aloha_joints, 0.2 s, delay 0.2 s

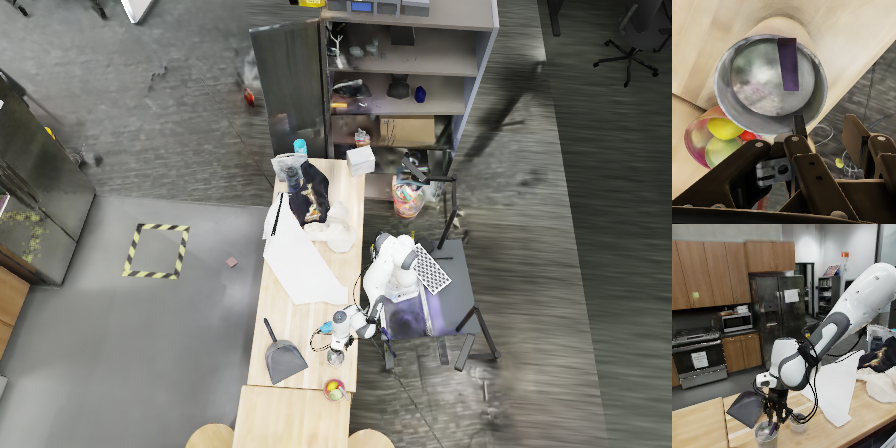R joints 26 -2 19 -143 22 149 -86, 339 371 174, -2 25 -97, -92 -37 -8, 32. Camera 425 956 2787, -5 -46 -89, -99 11 -1
[0.458, -0.043, 0.327, -2.502, 0.380, 2.606, -1.498, 0.37]

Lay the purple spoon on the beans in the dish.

[0.493, 0.125, 0.338, -2.260, -0.151, 2.372, -1.062, 0.37]
